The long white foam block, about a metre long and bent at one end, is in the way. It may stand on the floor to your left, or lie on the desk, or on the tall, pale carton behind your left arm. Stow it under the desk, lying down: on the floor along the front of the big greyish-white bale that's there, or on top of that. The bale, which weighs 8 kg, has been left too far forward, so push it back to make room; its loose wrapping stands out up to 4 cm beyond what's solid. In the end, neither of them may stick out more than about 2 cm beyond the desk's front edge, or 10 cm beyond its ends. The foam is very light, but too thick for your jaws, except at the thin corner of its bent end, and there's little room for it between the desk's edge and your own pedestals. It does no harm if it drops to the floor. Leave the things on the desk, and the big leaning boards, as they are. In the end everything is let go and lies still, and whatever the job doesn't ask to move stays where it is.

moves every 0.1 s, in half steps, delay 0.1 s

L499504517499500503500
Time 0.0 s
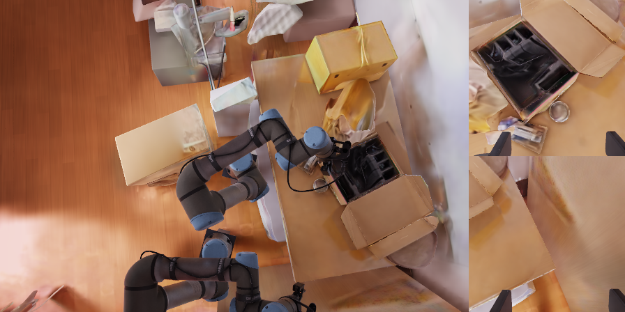C580 R564822162545588488474500403088 L602823300546587486475498403087

L498508532498500507500
L498512566495500512500
L495516585494500514500
L487522617491500518500
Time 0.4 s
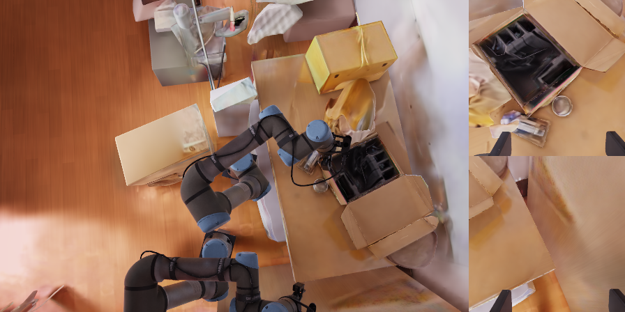C580 R564822162545588488474500403088 L601825307542589485475495403087

L479526632491502519500
L462526638491500518500
L447526632492500513500
L416530612495494506500
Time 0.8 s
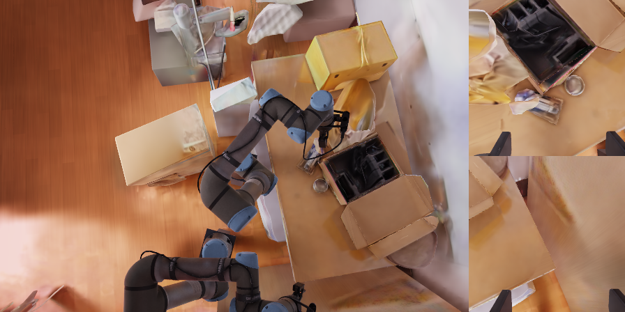C580 R564822162545588488474500403088 L596829331532593480476487404087

L396532598500492500500
L375538577507488496500
L369538570509488495500
L363540564511486494500
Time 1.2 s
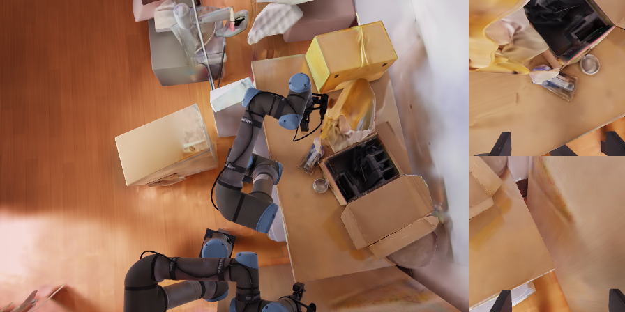C580 R564822162545588488474500403088 L577835348533593482481488403087

L365540563511486494500
L364542560511484496500
L363542558513484496500
L359540553513482496500
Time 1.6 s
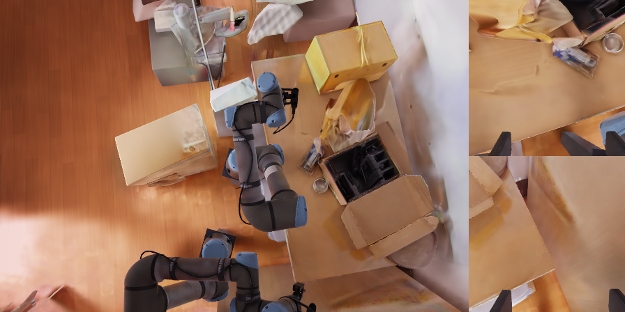C580 R564822162545588488474500403088 L552843360537593492490495401087

L359538551513484494500
L356538541515484493500
L354538535516484491500
L351536526518482490500
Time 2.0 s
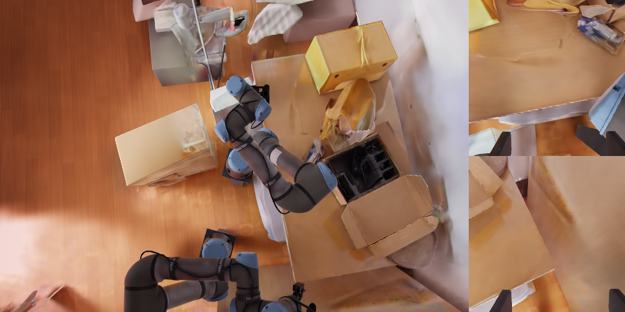C580 R564822162545588488474500403088 L526850368540591504500505400087

L351534520520482490500
L351534507522484489500
L351536499525484486500
L355538491527482485500
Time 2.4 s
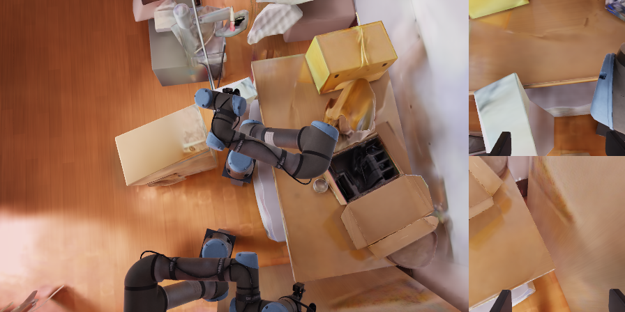C580 R564822162545588488474500403088 L499856371545587520512517402087

L357540486531480486500
L381554494532482490500
L401566504534482489500
L438572522529486491500
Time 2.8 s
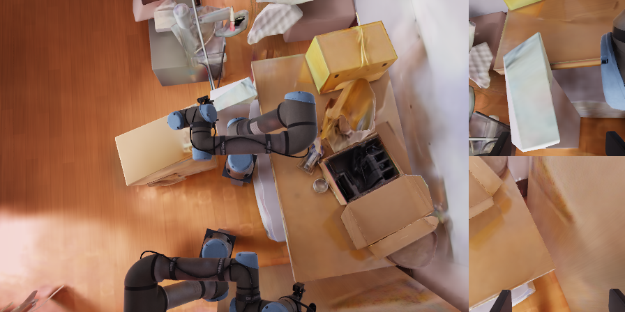C580 R564822162545588488474500403088 L474865370548577542525534409087

L455568529525486492500
L477550528518492497500
L484536522514494498500
L493516511506498498500
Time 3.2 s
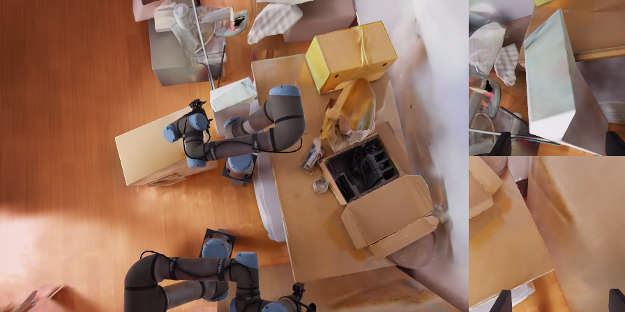C580 R564822162545588488474500403088 L466876374547568556533546417087

L497508505
hold
hold
hold
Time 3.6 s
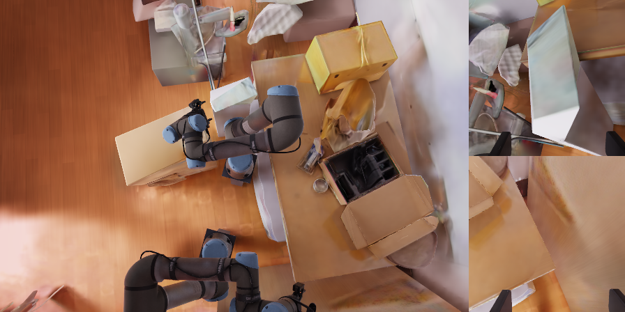C580 R564822162545588488474500403088 L466877375547567557533547418087

L509508508501498502500
L517516515501496502500
L532530528503494501500
L538536534502492499500
L537542539
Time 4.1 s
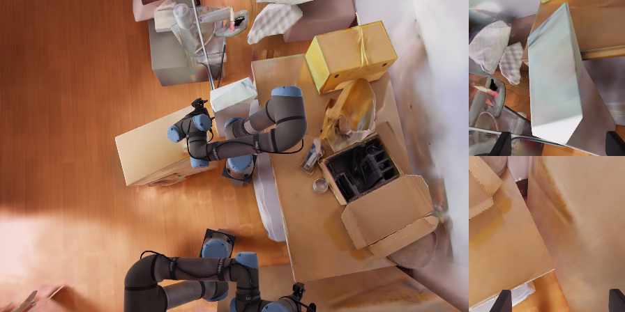C580 R564822162545588488474500403088 L470881378545567559535547419087

L533542538
L528542537
L528540537
L522532531
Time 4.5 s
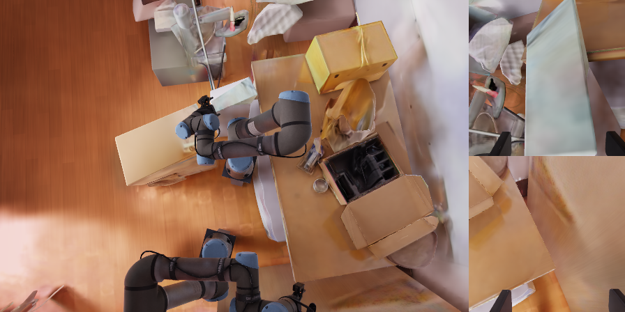C580 R564822162545588488474500403088 L475888385544567560537548420087

L518526524
L508514512500500500460
L504506505500500500460
L500500500500500500460
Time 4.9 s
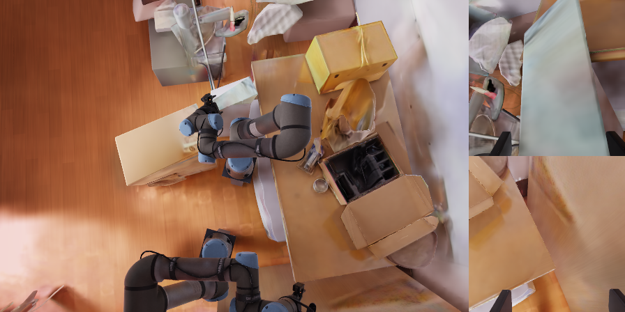C580 R564822162545588488474500403088 L478893389544567560537548420079

L499500498500500500460
L501502497500500500460
L501502497500500500460
L502500499500500500460
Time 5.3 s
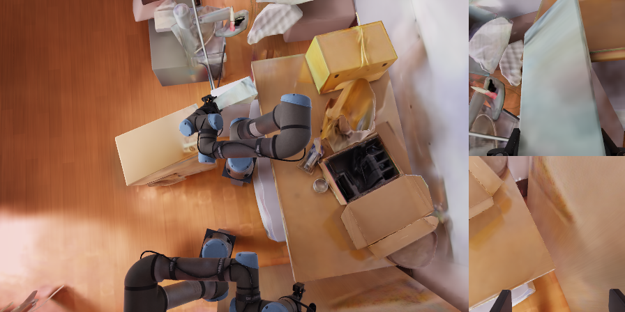C580 R564822162545588488474500403088 L478892389544567560537548420069

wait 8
L498484501
L496466499
L494432506499502503490
L495410512498504507490
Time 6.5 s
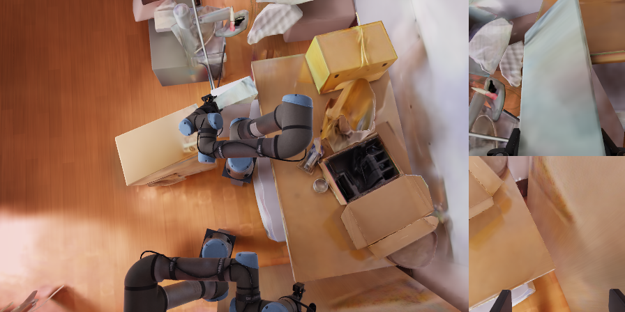C580 R564822162545588488474500403088 L478889389544567560537548420069

L498380520497506509490
L501364523497508511490
L506348527497506509490
L511346528499504509490
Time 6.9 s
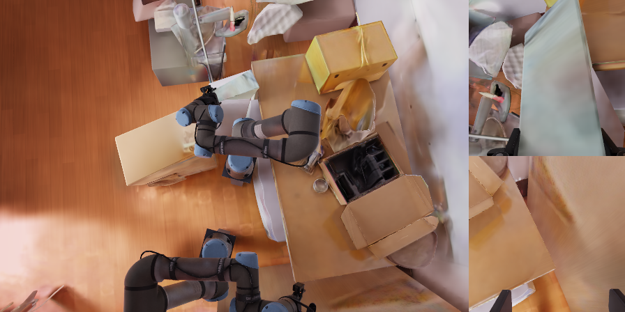C580 R564822162545588488474500403088 L478867392543570557531548418069

L516344531502502506490
L519346534506502505490
L522352535508500504490
L520358531508500504490
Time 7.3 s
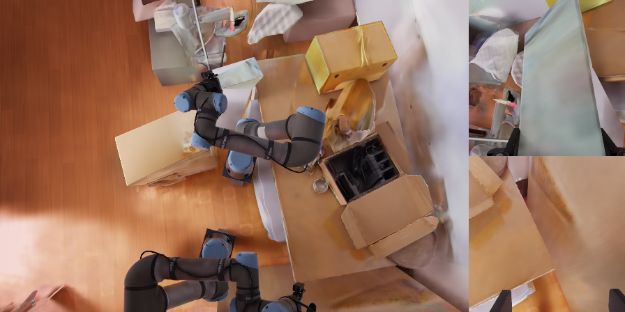C580 R564822162545588488474500403088 L481839397541572556527549417069

L518380524506498506490
L516398516506498506490
L509432510504498505490
L504450507
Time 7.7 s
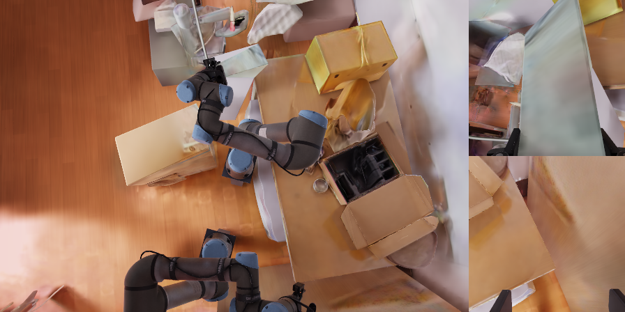C580 R564822162545588488474500403088 L484818401538571559526553419069

L501478504
L501490502
hold
hold
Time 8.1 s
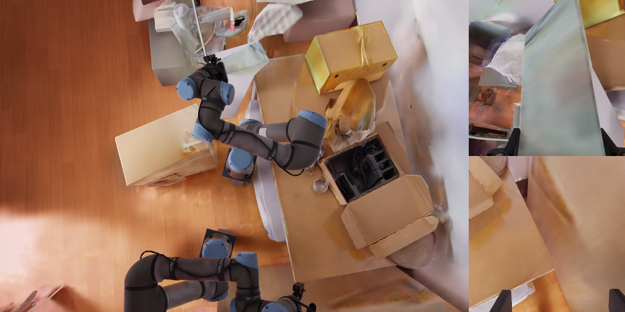C580 R564822162545588488474500403088 L485814401538571559526553420069

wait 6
L495488510500496500490
L491476519497494499490
L485456538495492497490
L480446550492492494490
R510506499494500502460 L472430570489488493490
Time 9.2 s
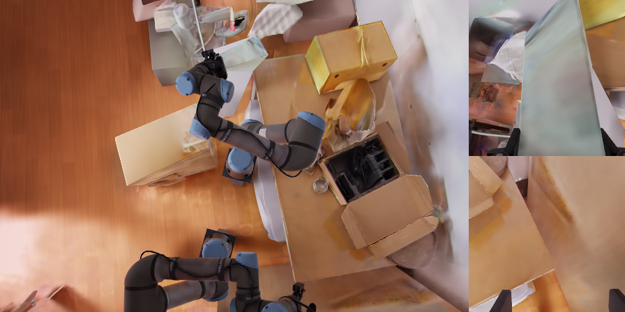C580 R564822162545588488474500403088 L483809406536572560530552420069

R518514498489500504460 L469424583488484489490
R537528497480500509460 L462424594486478488490
R547536496472502511460 L459430595483476485490
R562546497462502514460 L445450586476474484490
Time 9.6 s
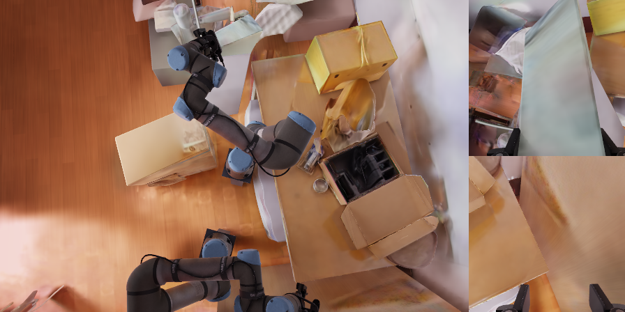C580 R568825162543588481474491404053 L477795421534574558542544420069

R568552497456502514460 L439468580473472481490
R569556499454500514467 L425500568471472482490
R565556500454500512481 L417518564469472482490
R559552502454500512493 L402544560470474484490
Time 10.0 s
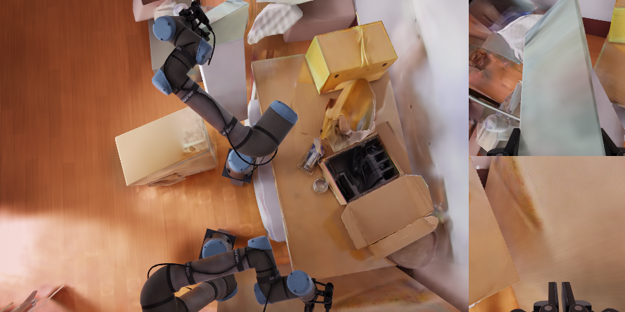C580 R580835161535583457475464410004 L465790435533579551559525423069

R556550505451500511500 L394556563469476482490
R548548506451498509500 L386572565473476481490
R540548508452496507500 L387578567474476483490
R530546507452494507500 L387586569476476484490
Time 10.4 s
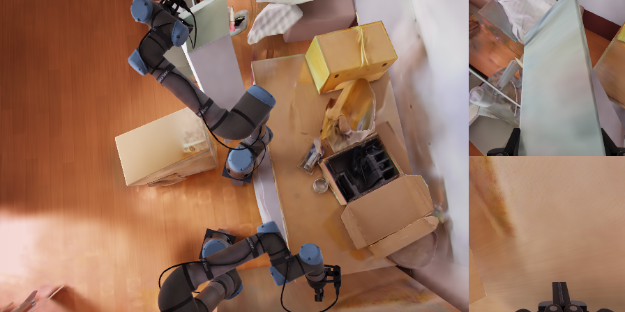C580 R590844162530568434479437425001 L445800447535584542572504431069

R522544510451492505500 L387586569476478484490
R512542511453488502500 L391592566478478484490
R506542511454486502500 L392596563478478484490
R501542510454484502500 L397606553479476486490
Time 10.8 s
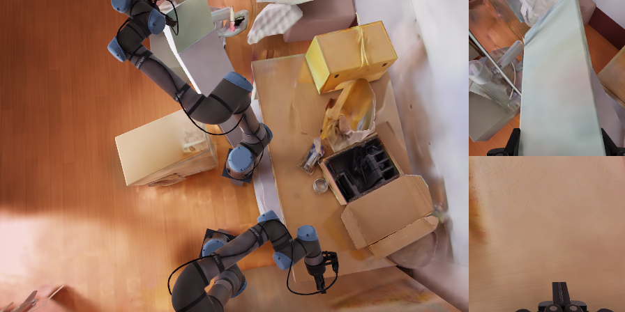C580 R593852164533546418485417447001 L425816459537586535581488443069

R499542511454482502500 L400612548479476486490
R497544509454480500500 L408624533476476484490
R496544508456478501500 L411630524478476484490
R497548503459474502500 L426640511478478482490
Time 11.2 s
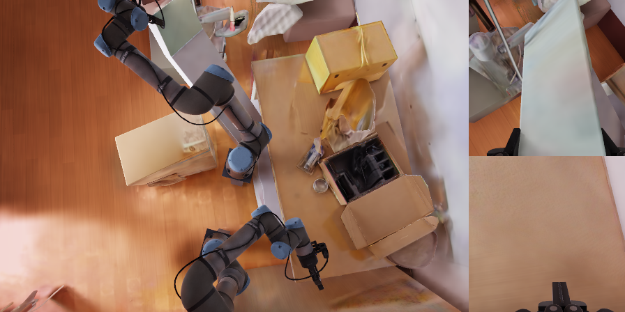C580 R593859165543521412490405472001 L407836467541587529587473458070

R496550499461470504500 L436644503480482483490
R496554493464466507500 L451650499481488481490
R495556491468464510500 L461654496483490480490
R496560487474464517500 L477658495485494480490
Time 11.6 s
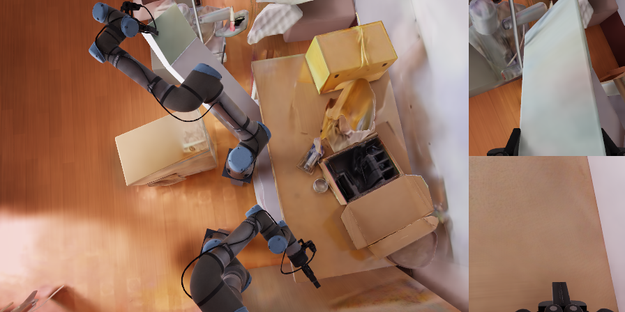C580 R592868165559502419496400494001 L396862468548585523587459472070

R495562485479462519500 L489658491487496479490
R493566483488462527500 L510658484489500478490
R491570484496464533500 L521656479489502478490
R486572488499466536500 L543652470491506480490
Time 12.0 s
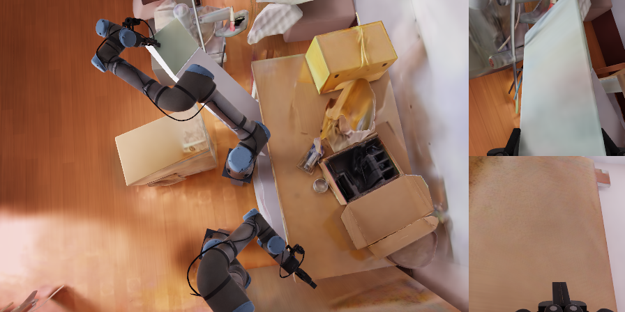C580 R591880162576502435510401508001 L394890466558580518581446477070

R482570491501470537500 L551646463491506480490
R477570493504472541500 L571636453493508479490
R474572496504474541500 L579628450494508481490
R467574496507476542500 L595618441495508483490
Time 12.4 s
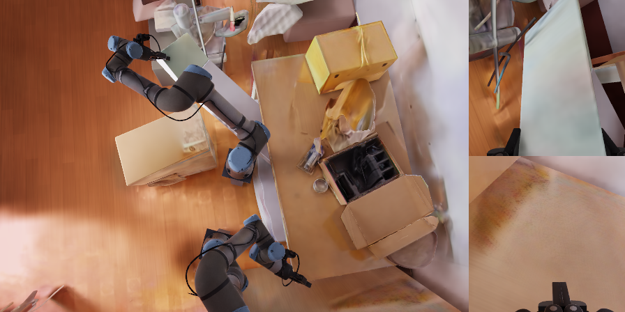C580 R588893161584523451532406511001 L404916459568572511573435477070

R463574495507478542500 L599604435495508485490
R456578495507480544500 L608586430496508487490
R453580496507478544500 L611578427496510489490
R444586501507478544500 L618568423495508491490
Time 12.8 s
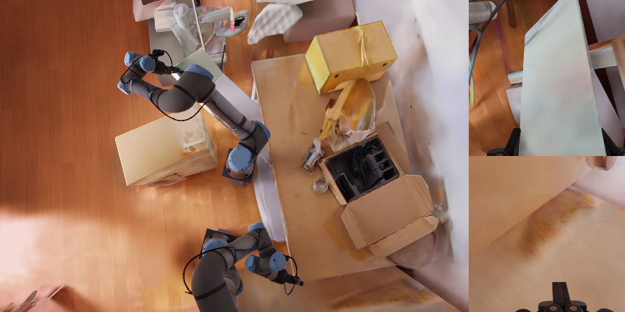C580 R581907160581548465554417513001 L423935447575565506565428475069

R436588503507480544500 L622562422496508493490
R430596510507480544500 L627554422496506495490
R427600515507480544500 L630550426498508494490
R431614528506478540500 L627546431496510493490
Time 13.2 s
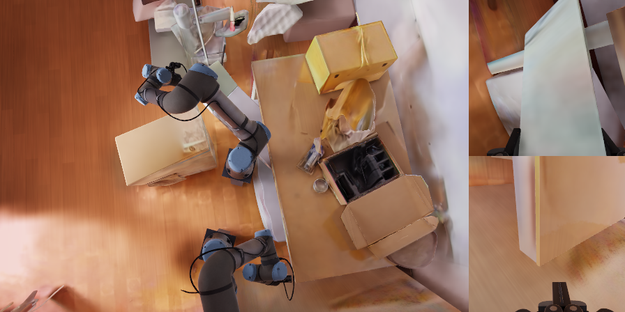C580 R569924161568570478573435518001 L445947433578562501560424474069

R437624539506476538500 L624546436496514493490
R450634555504474532500 L612540442491516497490
R463636568505472528500 L602536445489518499490
R473634580504470520500 L599524442482518502490
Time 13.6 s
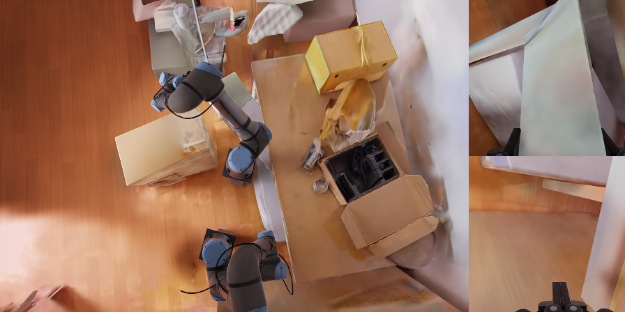C580 R559946169553584490583452528001 L466955422580559492555422472069

R474630584507468517500 L603518434479518500490
R474626590508466512500 L603512447479520500490
R472624593508466512500 L598512465483522499490
R472622597507464510500 L592520500487524500490
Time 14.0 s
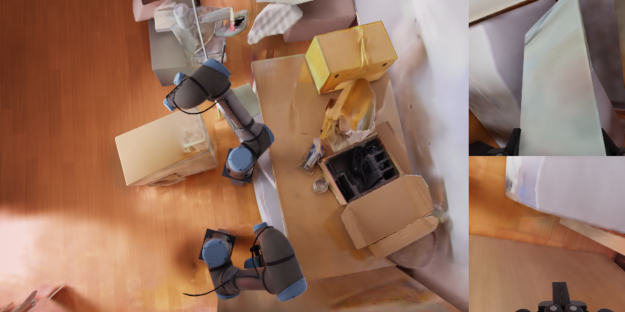C580 R554970185544590504580459543001 L485958412578558476552419475069

R472620597509462510500 L590528518489526497490
R470620598511460507500 L583544537496526493490
R469620596510460505500 L580552540500526487490
R467620594510460505500 L575564537506524486490
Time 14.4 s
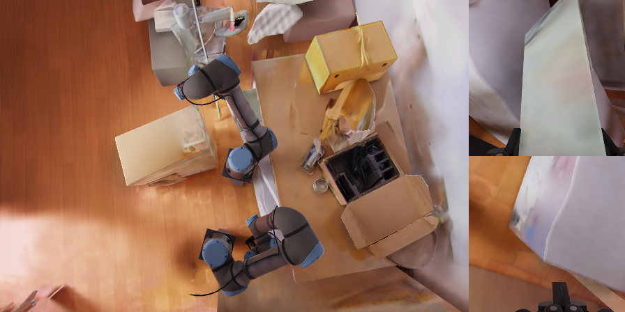C580 R549992202537591519570459559001 L500964416574554461546416471069

R467620594509460503500 L573568532508522485490
R466622592511460503500 L563568520507516489490
R466624592511460501500 L555564514506512494490
R471626589513460500500 L549560503503506503490
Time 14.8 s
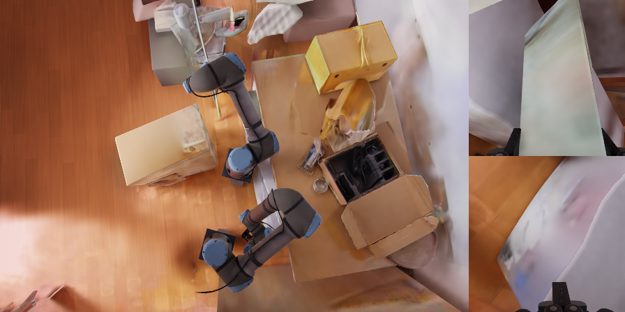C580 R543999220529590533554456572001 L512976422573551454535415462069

R475628587512462498500 L550558499500504508490
R490626581511468496500 L550556493496500514490
R497624578511472494500 L549556491495498516490
R506604567509478495500 L535552491496498514490
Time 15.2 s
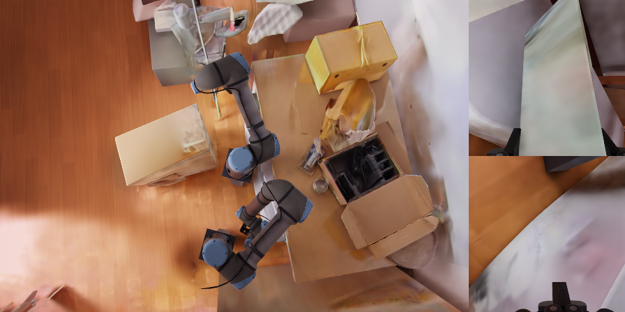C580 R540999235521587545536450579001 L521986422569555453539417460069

R507588556507482496500 L518550492496500508490
R508558537504490499500 L505544494
R504542526504492499500 L503540495
R501518510 L503522497
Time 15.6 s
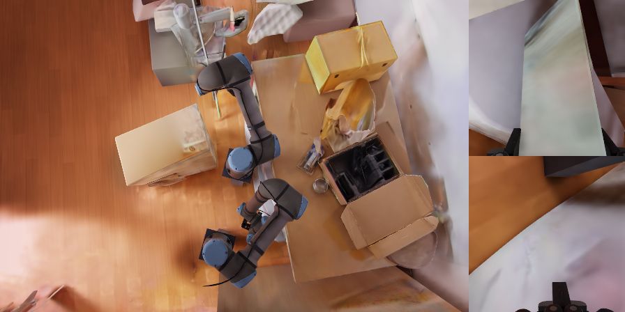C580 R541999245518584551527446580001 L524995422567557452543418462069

R499508504 L501510497
hold
hold
hold
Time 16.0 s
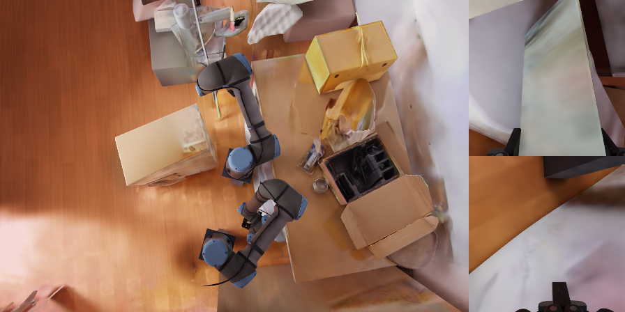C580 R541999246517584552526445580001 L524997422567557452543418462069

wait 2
L501502497500500500518
L501500497500500500518
L502500499500500500518
L502500499500500500514
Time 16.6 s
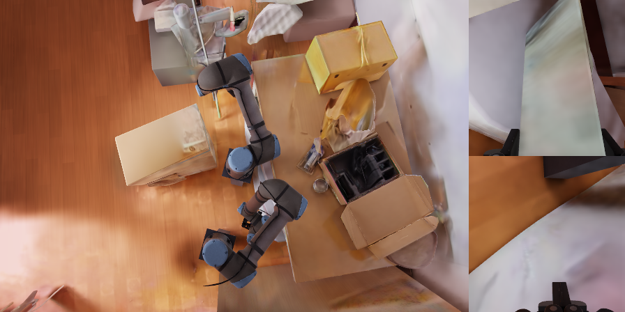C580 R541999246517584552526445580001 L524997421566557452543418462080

hold
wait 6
L488490508
L476480516
L456462533
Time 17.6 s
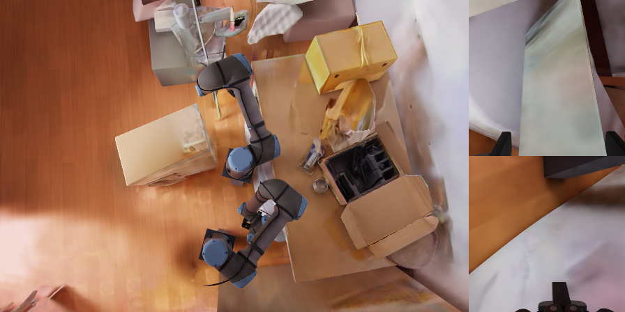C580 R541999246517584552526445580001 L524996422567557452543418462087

L444452543
L438464530503504497500
L439484513506508494500
L431514488511516488460
